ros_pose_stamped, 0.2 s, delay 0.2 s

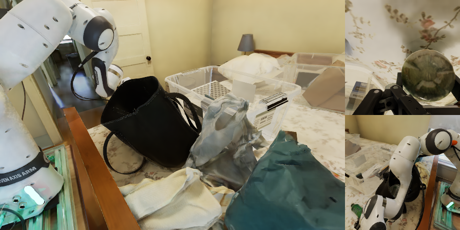R 565 411 60, 67 -21 -71, 11 98 -19, 64. Camera 193 -550 544, 45 75 -49, 84 -53 -5
pose: {position: {x: 0.5647, y: 0.4110, z: 0.0599}, orientation: {x: 0.015, y: 0.924, z: -0.109, w: 0.367}}
gripper: {position: 0.0635}

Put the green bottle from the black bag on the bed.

pose: {position: {x: 0.5619, y: 0.4242, z: 0.0288}, orientation: {x: 0.023, y: 0.926, z: -0.093, w: 0.365}}
gripper: {position: 0.0304}
